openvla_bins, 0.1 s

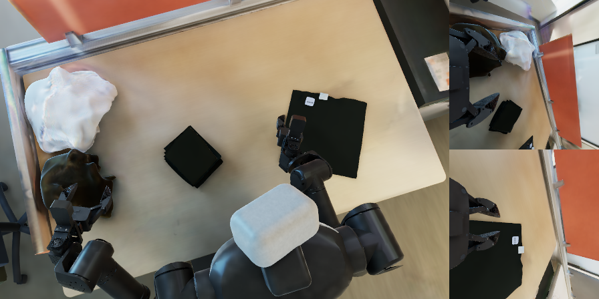R 254 -122 1408, 15 -60 78, 98 20 -3, 41. L -419 109 1155, 7 -67 74, 100 9 -1, 92. Camera 1397, 0 -21 -98

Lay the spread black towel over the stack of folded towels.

127 128 128 128 128 128 111 128 128 128 128 128 128 255
